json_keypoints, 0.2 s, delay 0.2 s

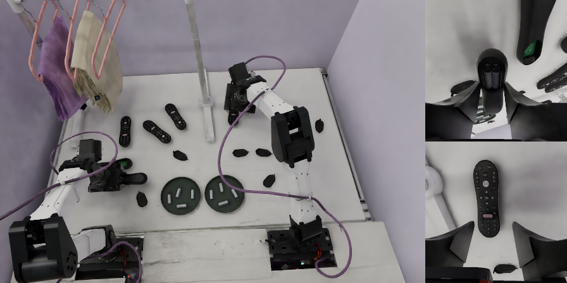R 503 -148 55, 46 1 -89, -15 -98 -10, 66. L 227 283 56, 27 0 -96, 96 0 27, 41. Camera -166 -26 967, 50 -1 -86, -5 -100 -1
{"right": {"points": [447.6, -149.4, 161.6, 509.9, -105.6, 59.4, 496.7, -189.8, 51.2]}, "left": {"points": [194.6, 283.3, 171.6, 256.3, 283.3, 64.3, 197.9, 283.3, 47.8]}}

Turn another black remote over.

{"right": {"points": [485.6, -133.3, 159.8, 548.0, -97.4, 54.5, 536.8, -183.1, 54.1]}, "left": {"points": [220.5, 314.7, 138.3, 240.9, 341.1, 20.8, 195.3, 336.8, 20.8]}}
